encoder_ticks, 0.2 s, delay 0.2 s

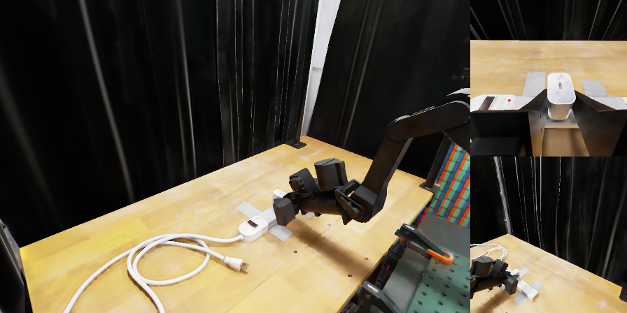R joints -2 134 52 56 -3 -2, 512 -14 65, 90 1 -44, 1 -100 1, 22. Camera 150 508 513, 65 -61 -45, -67 -74 3
2021,3577,2638,2690,2018,2031,22

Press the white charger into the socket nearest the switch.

2020,3605,2638,2708,2018,2031,11
